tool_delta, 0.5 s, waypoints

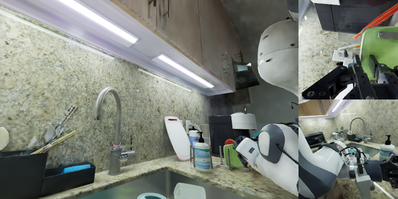R 442 86 646, 17 -12 98, 9 99 10, 20. Camera 200, -1 -22 98, 100 -3 0

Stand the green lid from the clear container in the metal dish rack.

R501497488500499500499
